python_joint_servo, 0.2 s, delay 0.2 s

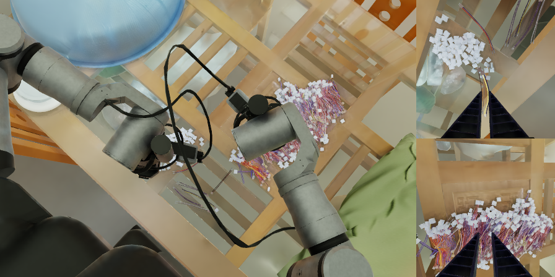R joints -81 -16 69 -63 -58 68 -109, 482 59 90, 29 19 -94, 96 -7 28, 21. L joints -59 70 -74 -132 64 77 66, 229 209 81, 0 0 -100, -83 -55 0, 12. Camera 200 -2 996, 17 15 -97, 67 -74 0
right.servo_j([-1.414, -0.279, 1.208, -1.104, -1.017, 1.181, -1.899])
right.gripper.move(0.021)
left.servo_j([-1.022, 1.222, -1.295, -2.307, 1.114, 1.347, 1.149])
left.gripper.move(0.012)

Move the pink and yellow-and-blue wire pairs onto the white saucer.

right.servo_j([-1.417, -0.297, 1.237, -1.149, -1.075, 1.159, -1.884])
right.gripper.move(0.022)
left.servo_j([-0.949, 1.436, -1.275, -2.299, 1.160, 1.208, 1.235])
left.gripper.move(0.000)
